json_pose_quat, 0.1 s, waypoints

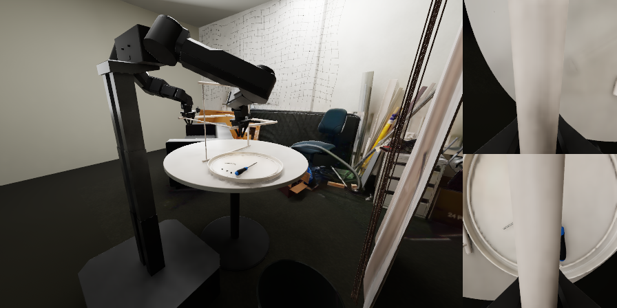R 384 -236 198, 10 2 -99, 0 -100 -2, 20. L 376 235 214, 8 2 -100, 1 -100 -2, 23. Camera -384 -854 409, 71 63 -31, 67 -75 0
{"right": {"position": [0.384, -0.236, 0.198], "rotation": [0.012, -0.999, -0.001, -0.052], "gripper": 0.020}, "left": {"position": [0.376, 0.235, 0.214], "rotation": [0.012, -0.999, -0.007, -0.038], "gripper": 0.023}}

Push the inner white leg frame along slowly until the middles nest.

{"right": {"position": [0.364, -0.243, 0.164], "rotation": [0.000, -1.000, 0.007, -0.018]}, "left": {"position": [0.358, 0.243, 0.198], "rotation": [0.030, -0.999, -0.007, -0.012], "gripper": 0.024}}
